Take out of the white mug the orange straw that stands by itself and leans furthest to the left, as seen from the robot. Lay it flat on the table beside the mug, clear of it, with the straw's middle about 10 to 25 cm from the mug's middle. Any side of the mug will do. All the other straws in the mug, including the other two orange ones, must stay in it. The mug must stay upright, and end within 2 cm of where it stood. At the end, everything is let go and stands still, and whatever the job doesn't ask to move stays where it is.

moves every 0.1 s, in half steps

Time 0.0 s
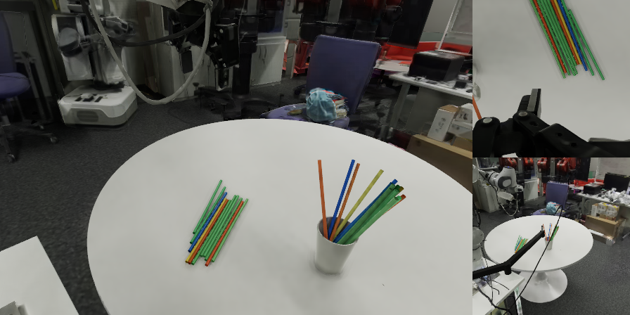C530 R484537380502598519429488570088e394458288

R522510499500494496500
R544520499501488492500
R568534496503482488489
R587544494501478486489
R591548492501476486491
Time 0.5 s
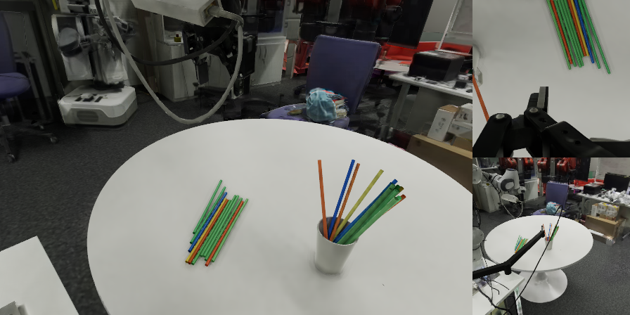C530 R493541380505598521424490564076e398457291

R593548494501476484492
R592548496501474484492
R590546500501474484494
R590546502501474484493
R590546508501474484493
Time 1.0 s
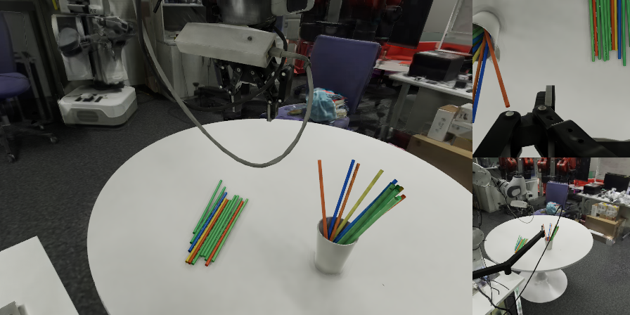C530 R509551378512597523415498552064e407457297

R587544514503474486495
R587546518503474486493
R589550520503474486493
R589550522503474486493
R587556524505474486493
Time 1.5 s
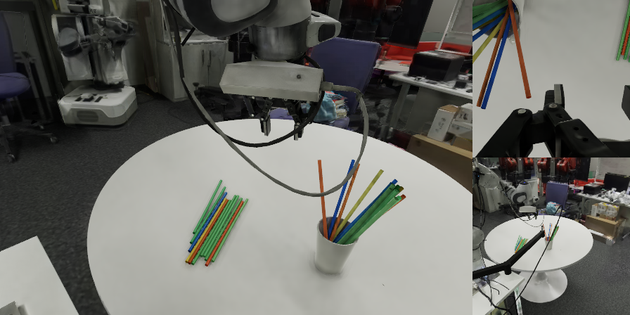C530 R523561379517595527408506538053e417458306

R587558524505474484493
R585560524503476484495
R583564525503476484500
R580566529503474484500
R576566529503474484500
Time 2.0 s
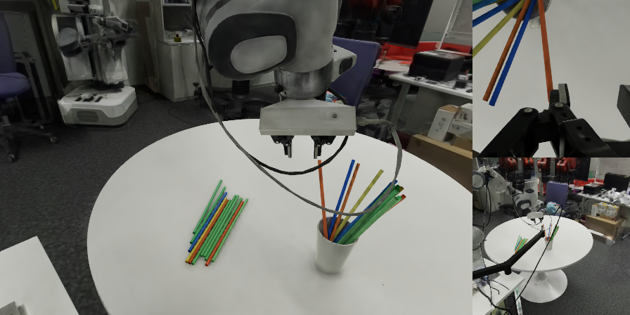C530 R534572382521593531404513526047e426461316

R561546522501482488500
R553544523501486490500
R544538525503488492500
R540534525505490492500
R539532521505492492500
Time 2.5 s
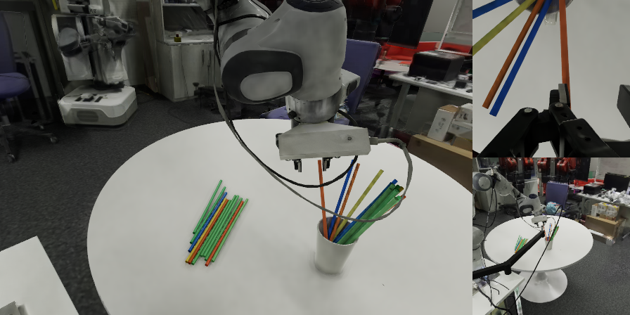C530 R541582385523591534403518516047e434466324

R535528518502494494500
R531522516
R527518516
R525514516
R523514516
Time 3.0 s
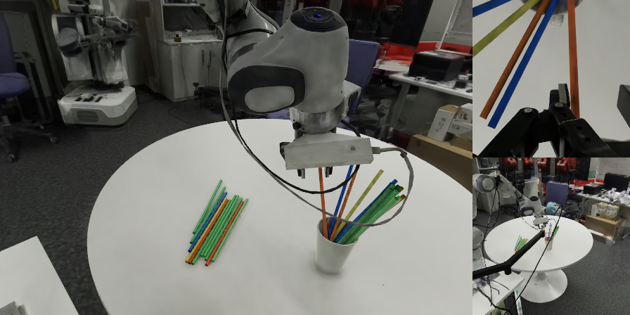C530 R544587386523591534403519515047e438469327

R521514513
R521514513
R519508511
R517504511
R515500509
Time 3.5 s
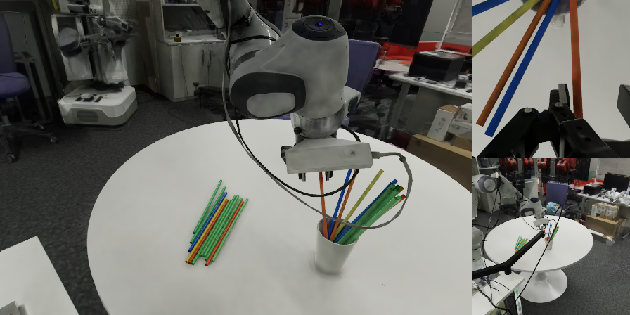C530 R545589387523591534403519515047e440470329

R515496509
R514496507
R514496507
R512498505
R508500503
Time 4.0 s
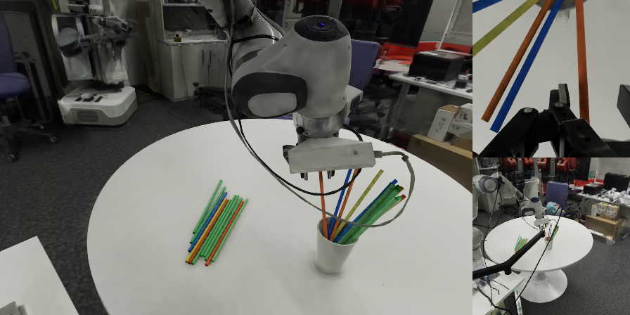C530 R546589388524591535403520515047e440470329

R504502502
hold
hold
hold
hold
hold
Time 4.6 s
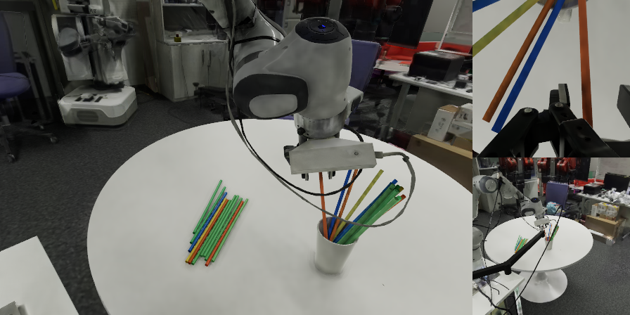C530 R547589388524591535403520514047e441471329

R502498498500500500488
R506496498500500500488
R506496498500500500482
R506498498500500500491
R504500498500500502484
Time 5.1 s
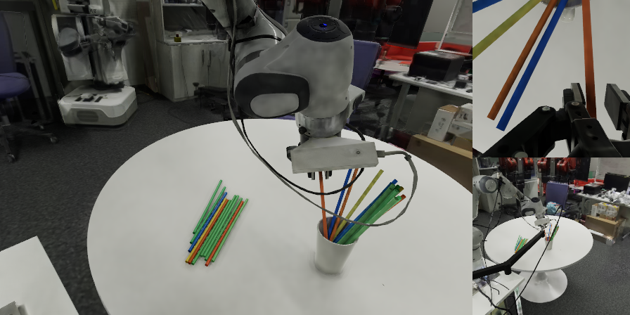C530 R547589388524590535403520515025e441471329

R502502498500500502492
R500502498500500502494
hold
hold
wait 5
R498500500500500502481
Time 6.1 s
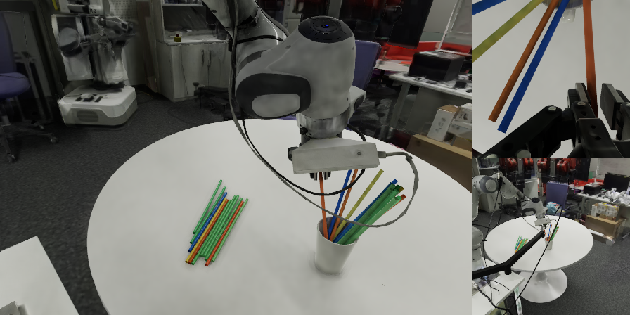C530 R548589388524590535403520515018e441471329

R498500500500500500481
R500500500500500500484
R500500500500500500493
R500500500500500500493
R500500500500500500493
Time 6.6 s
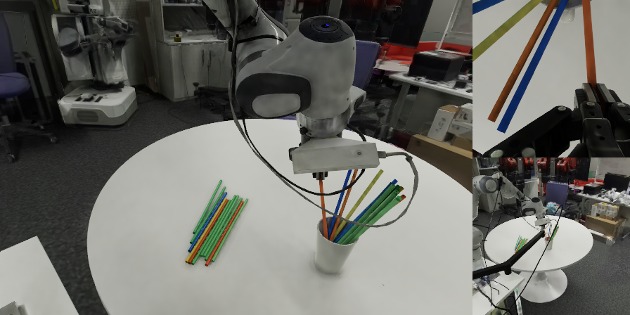C530 R548589388524590535403520515007e441471329

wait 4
R498488502
R496478504
R491450509
R485424513
R477392519
R468370522
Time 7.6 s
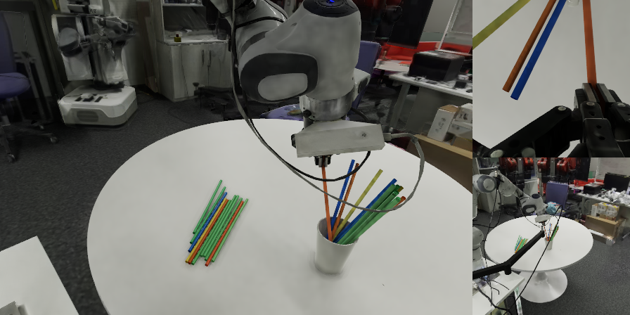C530 R548582390524590536403520514007e439469328

R465366522
R463372518
R467402510
R474428504
R480462501
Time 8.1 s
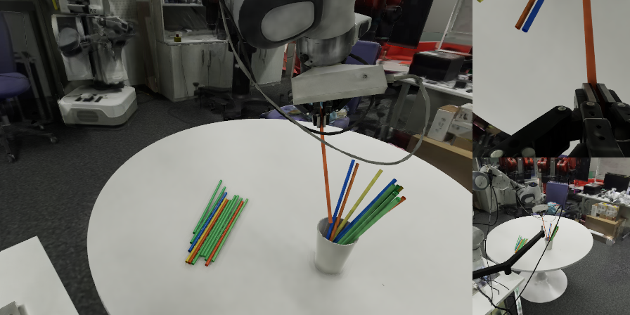C530 R544559395524590537403520514007e430463321

R486484499
R488496497
R490498497
R490498497
R490498499
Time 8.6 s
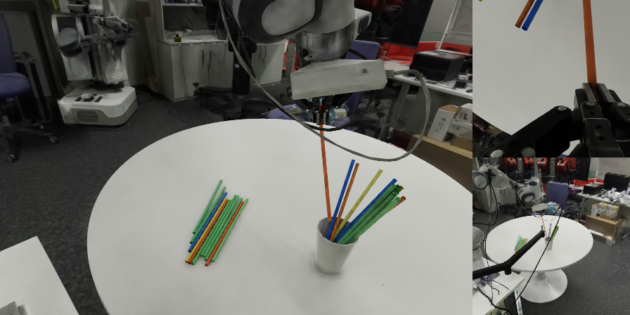C530 R544558394524590536403520514007e430463320

R490498499
R492496499
R494496498
R494498496
R494500496
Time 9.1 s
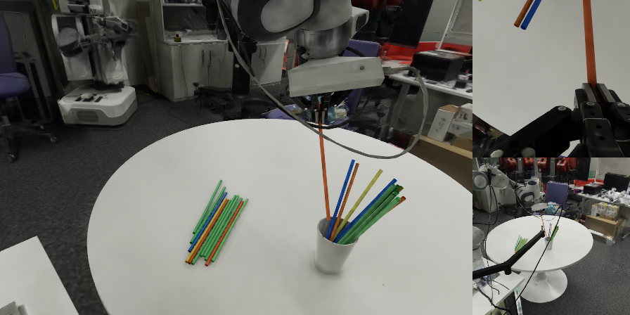C530 R543558395524590535403520515007e429463320

R494500496
R496502498
hold
hold
hold
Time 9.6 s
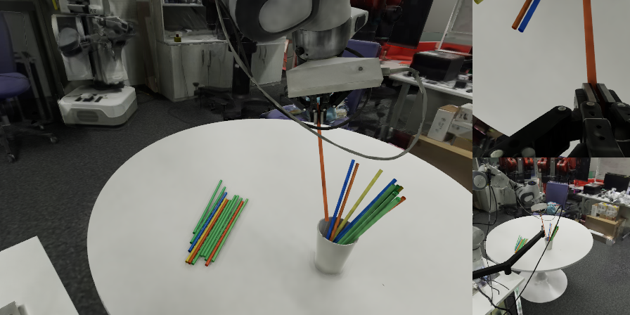C530 R543558394524591535403520515007e429462319

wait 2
R485504485492496499493
R470508470484494499493
R451522455476490500493
R439532446472490502493
R437536446472490504493
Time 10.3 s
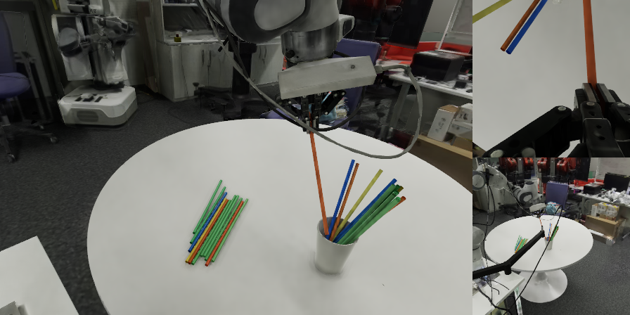C530 R537562388522594524403522507007e426461317

R441546448470490504493
R443554450470488502493
R451556457472490502493
R455564459470490502493
R456568461468488502493
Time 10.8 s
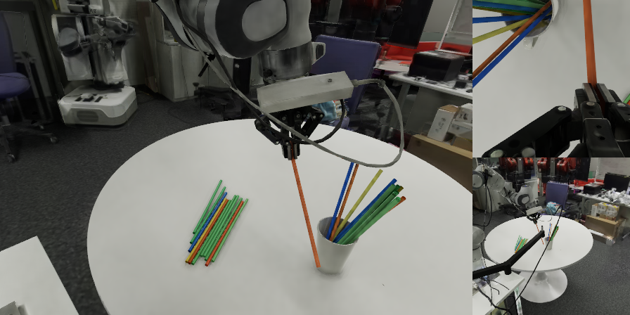C530 R527573378520598505402520494007e424460316

R462564467470490502493
R468572472470490502493
R472578474468488502493
R477580476470490502493
R479584481468490502493
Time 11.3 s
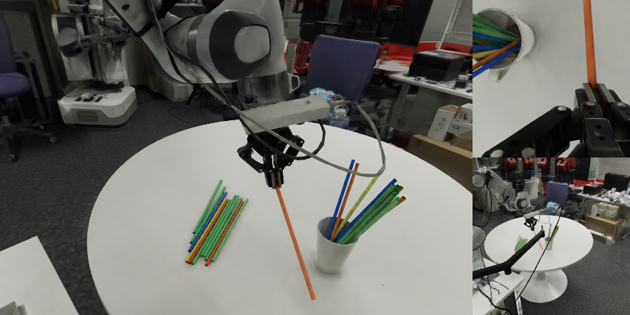C530 R519586371519597487403517483007e426462319

R481588481468490502493
R485584485470490502493
R487588487468488502493
R489592489466488502493
R493588491468490502493
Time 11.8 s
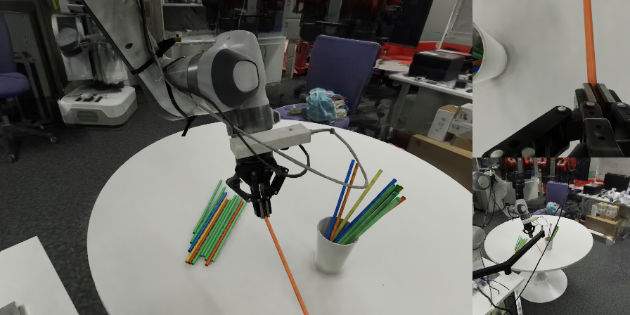C530 R514601366520593469405511472007e431466328

R496592496466490500493
R504594500466488500493
R508590503466490500493
R512596507466490500493
R513600509464488500493
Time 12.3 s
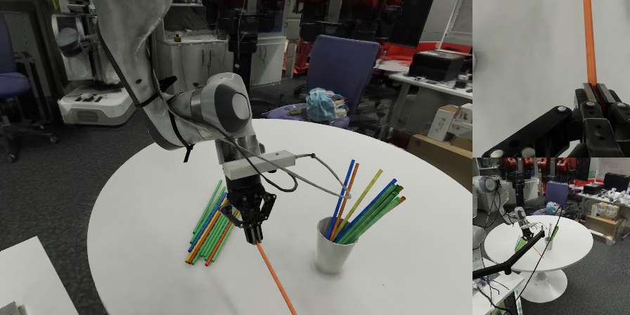C530 R511617363522585452407503463007e436474340

R517576513474492498493
R517576515484496499493
R517574515492498499493
R517566513
R515564515
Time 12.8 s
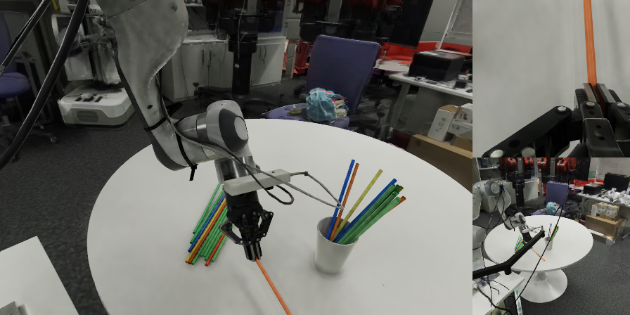C530 R512628362523580445408499460007e439483350

R513554519
R511548521
R511538521504500498524
R509530521504500498524
R509524521504500498523
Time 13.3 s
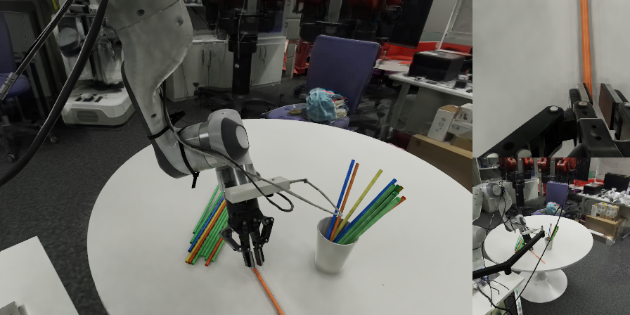C530 R512632362524579444408499460021e441487353

R507522520504500500514
R507522520504500500505
R507522520
R505522516
R503518510
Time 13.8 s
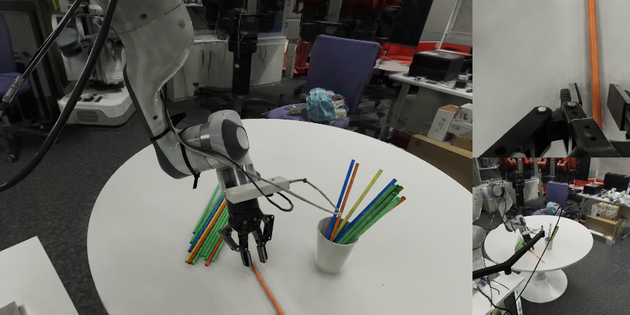C530 R513634364524580445409500460031e441488353

R502512504
R502504500
hold
R498496500
R496480504
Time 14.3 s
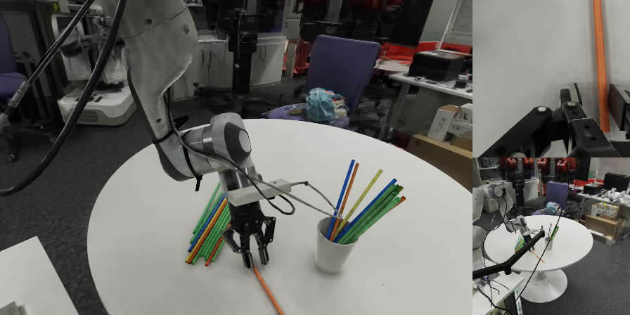C530 R514635364524580445408500460031e442489354

R492466505
R489432511500500500513
R485402513500500502513
R479372515498500502533
R471354512496500504523
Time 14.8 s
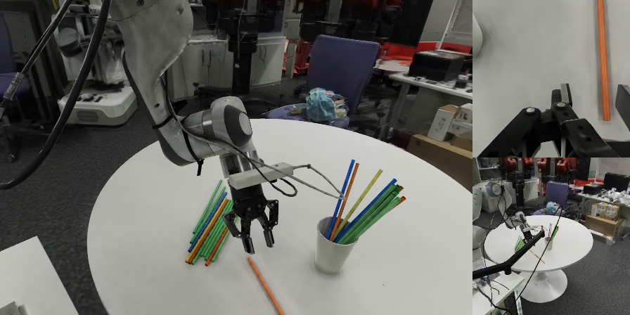C530 R515627368525581447408503460044e441485351

R465364508496500506540
R462384502496498506536
R462426492495498508527
R463460484495498508518
R467482480495500508509
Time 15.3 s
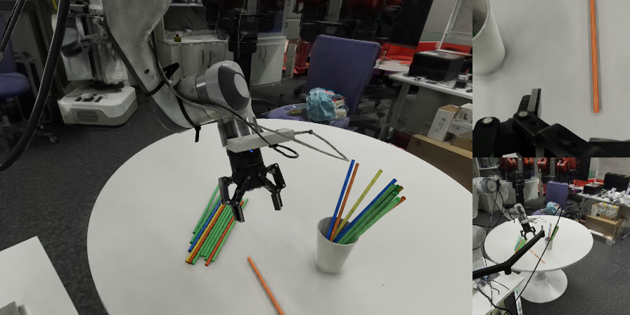C530 R515609372526581447408504460088e435476344

R469490480495500508500
R471490482495500508500
R473490484496500506500
R479488489496500506500
R484488493
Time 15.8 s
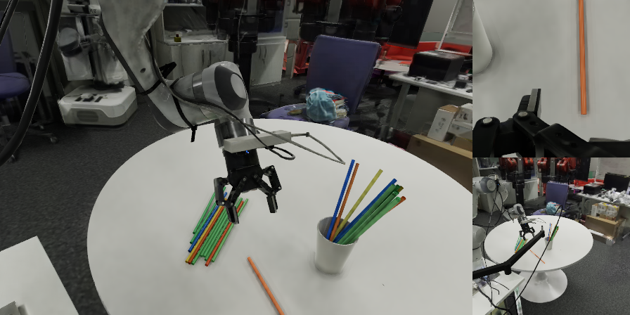C530 R512609370524580446408501460088e434475343

R494490496
R500494496
R502500496
R504502498
R502504500
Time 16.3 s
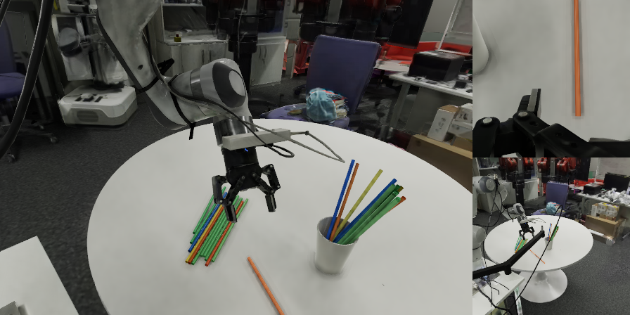C530 R511607369523580445408499460088e433474342

R502504502
R502504504
R502504504
R502504502
R504504502
R504504502
R504504502
R504504502
R504504502
R504502502
R504502502
R504500502
R504500504
R504500504
R504500504
hold
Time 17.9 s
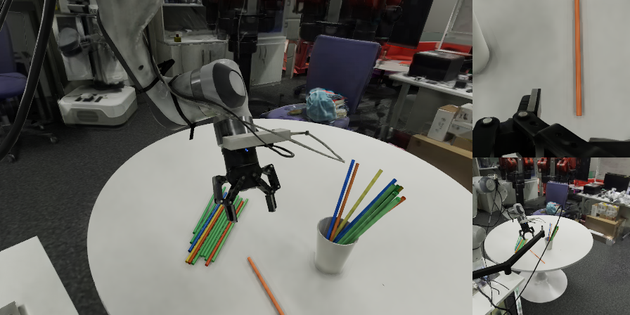C530 R511607370523580445408499460088e433474342

done
